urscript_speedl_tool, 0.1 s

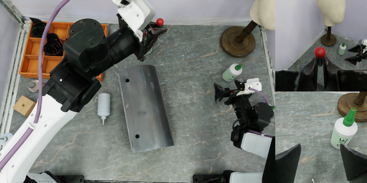R 356 778 269, -16 17 97, 99 -1 17, 78. L 53 423 286, 81 1 58, 58 3 -81, 9. Camera 866, 0 96 29, 100 0 0

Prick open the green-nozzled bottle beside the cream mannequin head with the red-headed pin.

speedl(in_tool([-0.007, 0.032, 0.005, -0.14, 0.01, 0.01]), a=5) # right
rq_move(20) # right
speedl(in_tool([0.000, 0.000, 0.000, 0.00, 0.00, 0.00]), a=5) # left
rq_move(255) # left
